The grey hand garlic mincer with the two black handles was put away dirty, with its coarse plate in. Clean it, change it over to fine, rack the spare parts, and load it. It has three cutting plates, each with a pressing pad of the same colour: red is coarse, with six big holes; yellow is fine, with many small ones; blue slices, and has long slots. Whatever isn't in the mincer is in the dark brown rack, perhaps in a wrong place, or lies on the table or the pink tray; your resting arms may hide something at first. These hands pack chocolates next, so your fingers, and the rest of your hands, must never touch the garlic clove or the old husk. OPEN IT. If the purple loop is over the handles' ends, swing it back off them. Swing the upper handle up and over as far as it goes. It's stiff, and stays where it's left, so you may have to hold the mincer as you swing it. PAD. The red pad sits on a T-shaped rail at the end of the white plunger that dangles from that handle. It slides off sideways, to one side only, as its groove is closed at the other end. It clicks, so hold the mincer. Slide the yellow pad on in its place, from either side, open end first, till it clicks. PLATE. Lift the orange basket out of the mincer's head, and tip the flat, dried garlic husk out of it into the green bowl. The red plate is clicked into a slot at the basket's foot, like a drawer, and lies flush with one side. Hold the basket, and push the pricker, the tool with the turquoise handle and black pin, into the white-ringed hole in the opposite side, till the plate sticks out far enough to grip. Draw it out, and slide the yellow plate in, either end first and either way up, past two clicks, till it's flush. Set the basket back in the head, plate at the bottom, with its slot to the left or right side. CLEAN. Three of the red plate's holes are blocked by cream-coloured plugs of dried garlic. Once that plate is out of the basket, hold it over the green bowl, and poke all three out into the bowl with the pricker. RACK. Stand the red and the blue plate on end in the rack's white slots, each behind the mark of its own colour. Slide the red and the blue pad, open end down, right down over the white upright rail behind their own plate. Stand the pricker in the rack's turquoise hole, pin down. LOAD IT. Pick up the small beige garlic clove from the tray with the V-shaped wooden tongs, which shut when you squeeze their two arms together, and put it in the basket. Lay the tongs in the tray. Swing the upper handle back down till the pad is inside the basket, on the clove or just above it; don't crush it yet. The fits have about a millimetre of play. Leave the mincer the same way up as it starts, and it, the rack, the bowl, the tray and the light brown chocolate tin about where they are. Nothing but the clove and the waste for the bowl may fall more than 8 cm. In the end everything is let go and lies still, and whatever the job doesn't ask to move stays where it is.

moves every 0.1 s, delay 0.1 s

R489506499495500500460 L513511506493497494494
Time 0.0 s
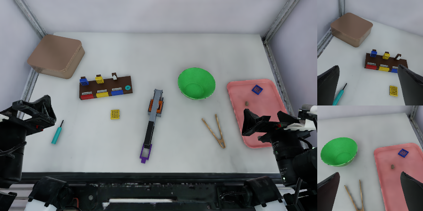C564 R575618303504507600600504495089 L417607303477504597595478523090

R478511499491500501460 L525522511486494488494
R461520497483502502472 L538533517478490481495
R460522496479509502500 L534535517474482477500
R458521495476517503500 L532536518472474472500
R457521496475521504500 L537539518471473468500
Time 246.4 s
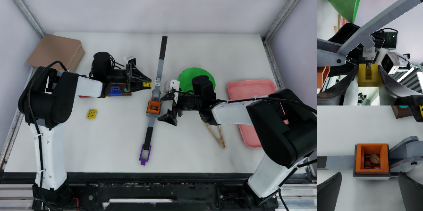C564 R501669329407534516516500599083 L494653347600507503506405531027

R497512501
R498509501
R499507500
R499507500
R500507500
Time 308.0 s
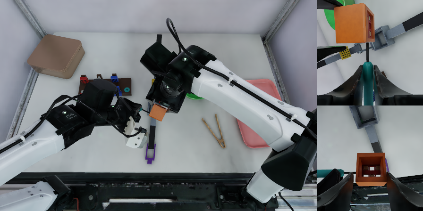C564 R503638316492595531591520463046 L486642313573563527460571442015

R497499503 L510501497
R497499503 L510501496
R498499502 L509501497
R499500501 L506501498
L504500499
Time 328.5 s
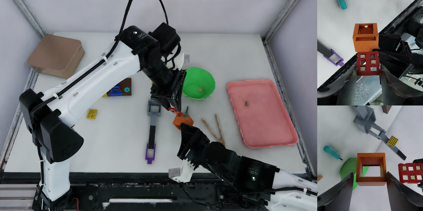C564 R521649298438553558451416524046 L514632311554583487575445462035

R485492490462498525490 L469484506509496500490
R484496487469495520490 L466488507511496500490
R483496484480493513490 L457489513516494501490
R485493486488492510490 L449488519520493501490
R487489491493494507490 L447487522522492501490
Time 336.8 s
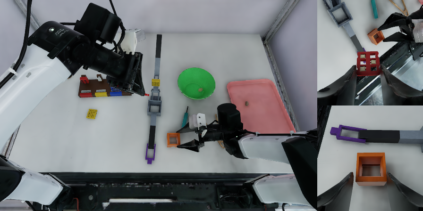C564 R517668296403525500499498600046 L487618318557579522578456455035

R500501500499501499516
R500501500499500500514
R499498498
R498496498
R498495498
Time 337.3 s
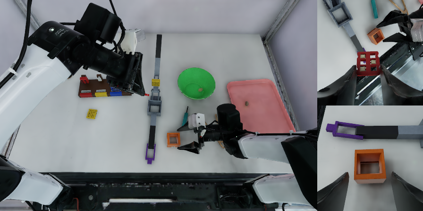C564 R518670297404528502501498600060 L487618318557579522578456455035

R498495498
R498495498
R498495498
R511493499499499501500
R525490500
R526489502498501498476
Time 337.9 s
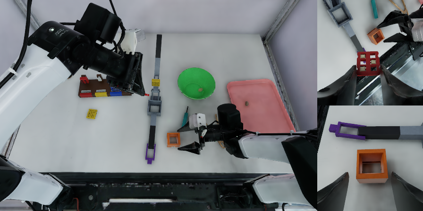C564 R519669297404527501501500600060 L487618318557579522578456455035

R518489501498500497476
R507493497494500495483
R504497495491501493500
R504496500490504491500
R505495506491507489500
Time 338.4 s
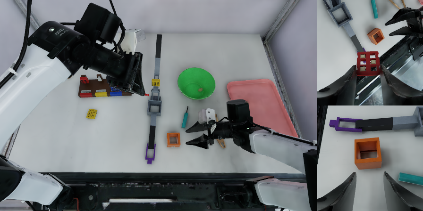C564 R525666298405530503505505600037 L487618318557579522578456455035

R507496509490509487500
R507497509487511486500
R508496509484513483500
R509496510483515482500
R511495511481519479500
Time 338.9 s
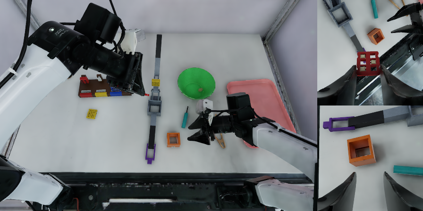C564 R527663302410542508516516598037 L487618318557579522578456455035

R512496512479522477500
R513497512477527474500
R513498513477531472500
R513502508482526477500
R512505504486520483500
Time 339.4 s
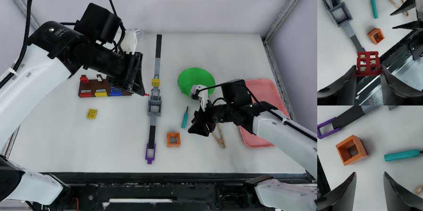C564 R529659308427566517546529584037 L487618318557579522578456455035

R512508500491514488500
R508505501494509491500
R505501503498506494500
R503499504499504495500
R503499507498511490500
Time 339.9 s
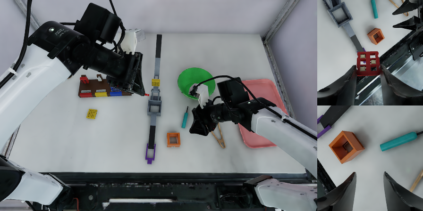C564 R531662307435573518557532576037 L487618318557579522578456455035

R502499510495519486500
R503502512495531481500
R506505514495542478500
R508506512497538481500
R510505511499531486500
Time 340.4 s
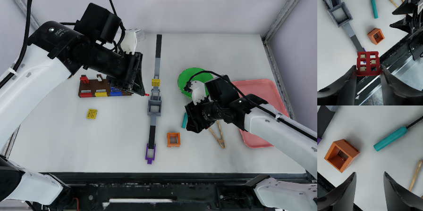C564 R529662309457586529581522555037 L487618318557579522578456455035

R511503510501521491500
R509501508501514494500
R505500506502508496500
R503499505502505497500
R502500505503508496500
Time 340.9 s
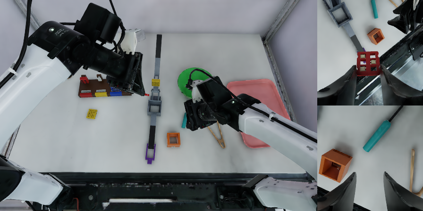C564 R532663310469589534590516540037 L487618318557579522578456455035

R501501506504512495500
R499504507506520493500
R498507508509527492500
R498508509512529492500
R499508511514529494500
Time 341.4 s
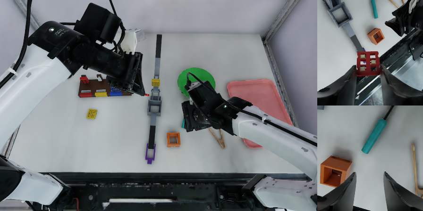C564 R530665310481589541596508526037 L487618318557579522578456455035

R501509512515527496500
R503511510515525496500
R504513507514522496500
R505513505513520497500
R505511505512518497500
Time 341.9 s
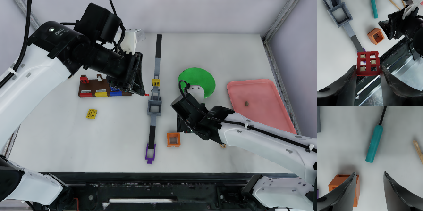C564 R527667311498583555600502501037 L487618318557579522578456455035

R506510505512517497500
R505510505512515497500
R506510504512514497500
R507510504512514497500
R507510503511514496500
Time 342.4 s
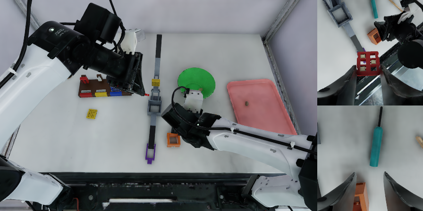C564 R525670311508577563599502486037 L487618318557579522578456455035

R508508503509511497500
R509505503507508497500
R510501504506506497500
R510500504505504497500
R509501503504503497500
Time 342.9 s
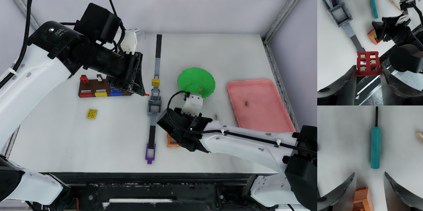C564 R524672312514573566597502477037 L487618318557579522578456455035

R509501502503502497500
R508502501503501497500
R507503500502501497500
R505502500
hold
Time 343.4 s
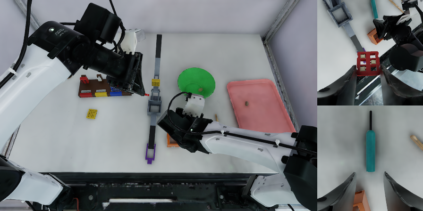C564 R527672312517571568597500475037 L487618318557579522578456455035

hold
hold
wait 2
R501505503
R502509507499501500500
R502511509
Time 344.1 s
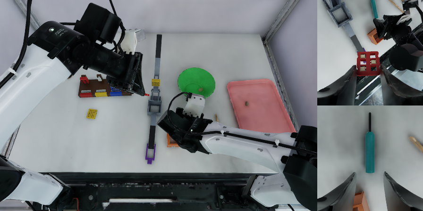C564 R527672313518570569597501475037 L487618318557579522578456455035

R502511510
R502508510
R502507509
R502507509
R502508508
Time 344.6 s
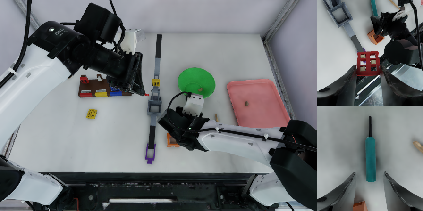C564 R527676315519570569596500473037 L487618318557579522578456455035

R501508507
R500506505
R499504503
R499503501
R500502501
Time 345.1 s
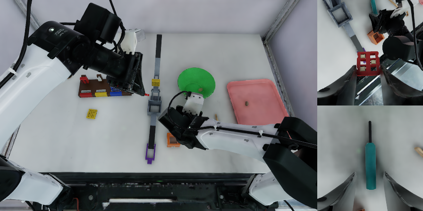C564 R528677317519569570596500473037 L487618318557579522578456455035

R500503500
R500503500
R499502499
R499502499
hold
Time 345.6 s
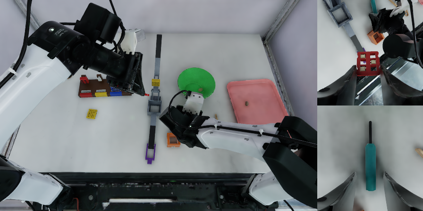C564 R528678317518571569597500474037 L487618318557579522578456455035

hold
hold
R500500500500501500468
R500500500500501500468
R500500500500501500480
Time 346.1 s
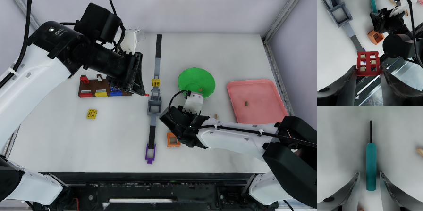C564 R528678317518571568597500475020 L487618318557579522578456455035

R500500500500501500492
R500500500500501500492
R500500500500501500492
hold
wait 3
R501487499 L497507493508504499490
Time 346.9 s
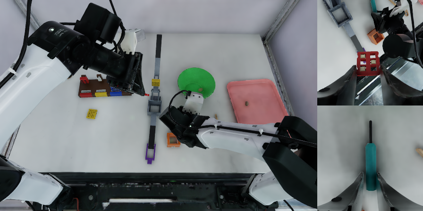C564 R528678318518571568597500474015 L487618318557579522578456455035

R501475498 L494514485516508499490
R503470494498502502490 L492522480524511498490
R503465492497503506490 L496521484531513498490
R503464490497504510490 L505522497536514497490
R504466488496504511490 L512525508539514498490
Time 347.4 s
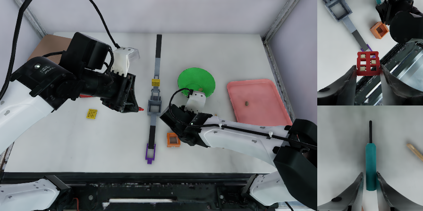C564 R529674315520573565596499472015 L482624307562573528572462442035

R506467485494504512490 L516522517534511499490
R506467483493504512490 L517516521528507499490
R506465482492505514490 L514505523521503499490
R506464481492505515490 L509502520515501499490
R507462478490506517490 L508504516513501500490
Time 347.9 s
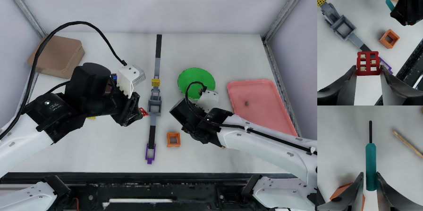C564 R533664309514581556593509464015 L486630308568561541563481424035

R508460476489507518490 L509508513513502500490
R510455475485509523490 L520518517520504500490
R511451473483511528490 L531524523528506499490
R509457477483511527490 L538524529531506498490
R503464480485508525490 L540521535532505497490
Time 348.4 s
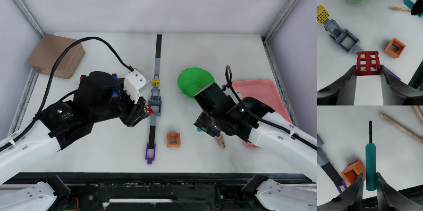C564 R539651304502590543583523449015 L492635310572553545557492418035

R496477484489503518490 L529510532525502497490
R493485488493499512490 L518501524519500497490
R492488492497498508490 L509495516514498498490
R494487496500498507490 L506498511510498499490
R497481502499502512490 L504506508507498501490
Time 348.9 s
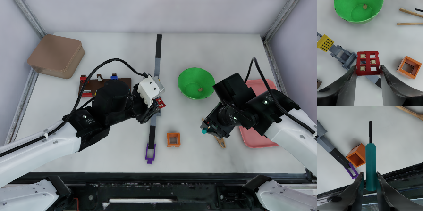C564 R540647300490595531575527440015 L500637317575540552554508416035

R499475505496505517490 L504510508505499501490
R502466513492510527490 L518518517511500501490
R503462517488513535490 L531525526517501500490
R500468515488509533490 L544530535521501500490
R495475509490504528490 L550525540524501498490
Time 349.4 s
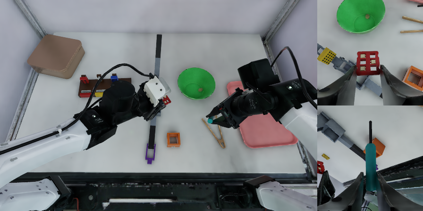C564 R545638308470592526550538422015 L508643322577535553551516415035

R488482500495497519490 L550511544526500495490
R487485496499495513490 L553494548527499492490
R490487497501495509490 L551484548527499490490
R493489498502496506490 L549484544525499491490
R498486510500500512490 L540491536521498493490
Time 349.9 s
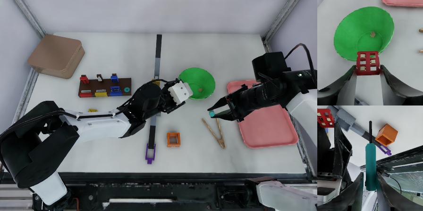C564 R543635308458588520544539419015 L525651336580523556548531418035

R501482520497504519490 L533497530517498495490
R506482542495509530490 L527499523514498496490
R506483556494511538490 L523500521513498497490
R504487568496511542490 L522501519512498497490
R502488577499512542490 L522504518511498498490
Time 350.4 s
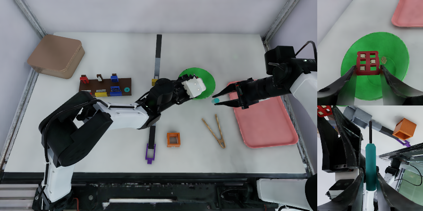C564 R548635320440578518521537410015 L537650346581510557549541423035

R500486575503511539490 L515505512508497498490
R500483571505510536490 L509505507506497499490
R499479548507507527490 L503504503504497499490
R497476528508503518490 L502502503504497499490
R496475512508500511490 L502503503504497499490
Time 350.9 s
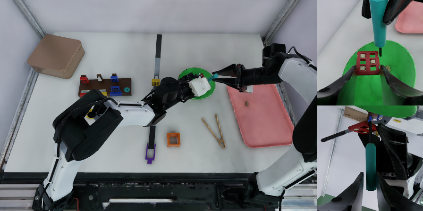C564 R550639344420554525493533406015 L541650349581506558550545426035

R496476507508499508490 L502505501503498499490
R497479505508498507490 L503507500
R497480504508498506490 L502508499
R497481503508498505490 L502506498
R497483502507498505490 L503506496
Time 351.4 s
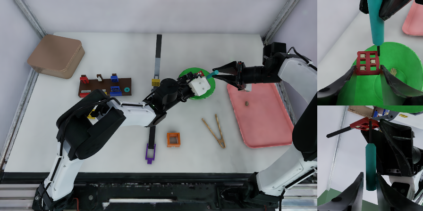C564 R549637346417550527490534406015 L540649351579502561554547430035

R497486501506498504490 L503507495498502502490
R499494499 L501504498
R499499497 L497501502
R500501497 L496500504
R500502497 L496499504
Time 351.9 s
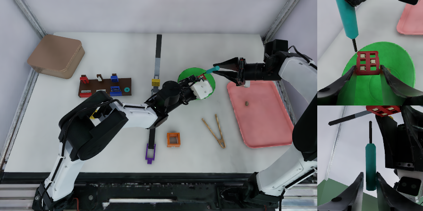C564 R549632347414543528489539409015 L542651349580504560551547428035

R501502497 L497498503
R500503497498501498490 L498497502
R501504498498501498490 L498496502
R500505498497501498490 L498496502
R501507498497501498490 L498496502
